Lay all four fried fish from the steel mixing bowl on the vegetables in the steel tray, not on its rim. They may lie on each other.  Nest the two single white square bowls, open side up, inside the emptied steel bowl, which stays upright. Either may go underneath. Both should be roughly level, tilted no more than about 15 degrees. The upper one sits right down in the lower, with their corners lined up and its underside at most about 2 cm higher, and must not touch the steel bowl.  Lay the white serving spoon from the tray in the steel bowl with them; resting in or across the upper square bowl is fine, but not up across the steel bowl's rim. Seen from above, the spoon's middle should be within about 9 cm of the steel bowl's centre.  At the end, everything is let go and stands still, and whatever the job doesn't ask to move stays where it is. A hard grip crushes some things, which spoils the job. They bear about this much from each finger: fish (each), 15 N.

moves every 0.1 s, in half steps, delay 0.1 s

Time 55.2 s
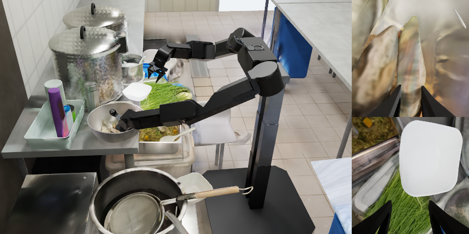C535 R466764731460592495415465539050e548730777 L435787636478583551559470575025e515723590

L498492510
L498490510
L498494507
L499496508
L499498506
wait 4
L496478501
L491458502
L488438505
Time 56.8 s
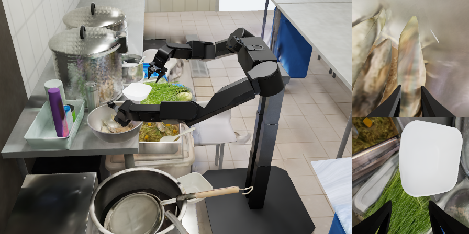C535 R466764731460592495415465539050e548730777 L434772637481584551558468575025e515721585

L504360517497520513500
L538398549496524514500
L570440577496526514500
L600480601497532513500
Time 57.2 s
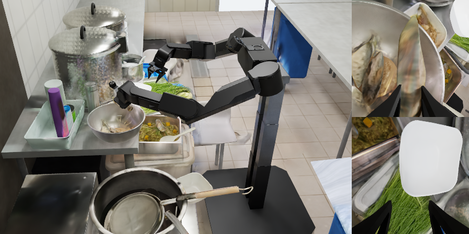C535 R466764731460592495415465539050e548730777 L438749643482584552569473568024e515718581

L607510606496532508500
L604524600492532509500
L599526600493532511500e503516516
L591558593495536509500e499516521
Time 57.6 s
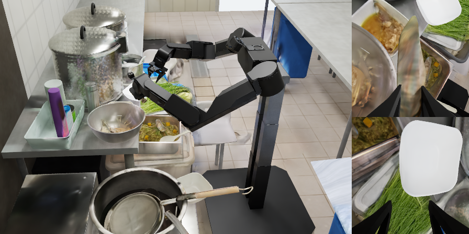C535 R466764731460592495415465539050e548730777 L457750661487584553581479554024e518726581

L580592577492538512500
L550628544491530508500
L535648526491526502500
L514652507490520501500
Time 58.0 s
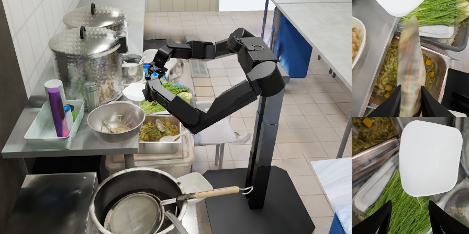C535 R466764731460592495415465539050e548730777 L470767675492584553594489532024e519731586

L506650501490518501500
L501636494492510499500
L499624490492504496500
L497600487493502498500
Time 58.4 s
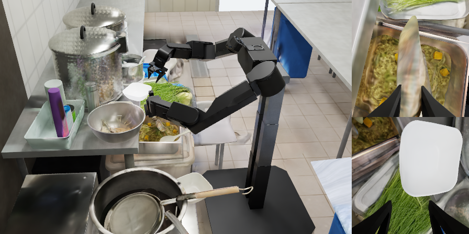C535 R466764731460592495415465539050e548730777 L471793676496585552598492520024e519735593

L495582488493498498500
L498560491495498497500
L501550494495500497500
L502532496494500499518
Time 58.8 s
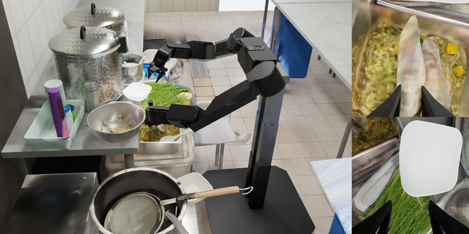C535 R466764731460592495415465539050e548730777 L469806675497586552598492520024e519735599

L503518497494500499518
L504510499497502500511
L504510499
L504510499
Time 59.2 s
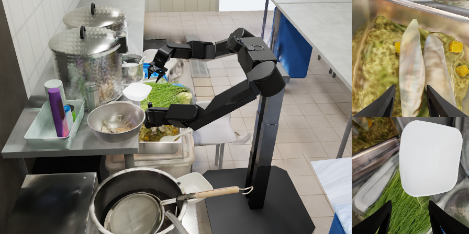C535 R466764731460592495415465539050e548730777 L469808675497586551598492520041e519735601

L504510499
L503506500
L503504500
L502504499
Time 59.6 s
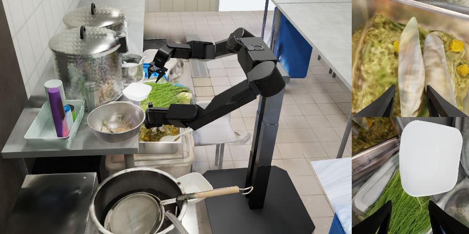C535 R466764731460592495415465539050e548730777 L469808675497587550598492520041e519735601

hold
hold
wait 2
L501474502
L503450500
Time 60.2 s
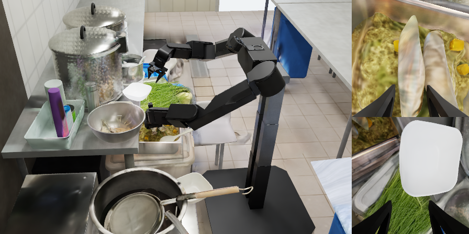C535 R466764731460592495415465539050e548730777 L470809674497588548598492520041e519735601

L502412509507496502517
L496398495505490503517
L498374494506486508509
L502354499508484509500
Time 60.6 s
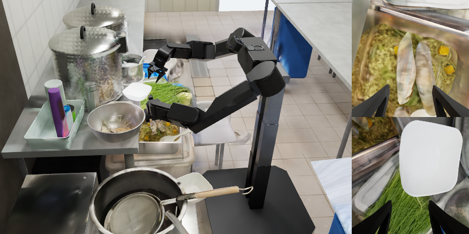C535 R466764731460592495415465539050e548730777 L470795674495588547596492526057e520735594

L507338505510486509500
L503340500508484509500
L477348475507480512500e495470463
L453354450507476515500e490456456
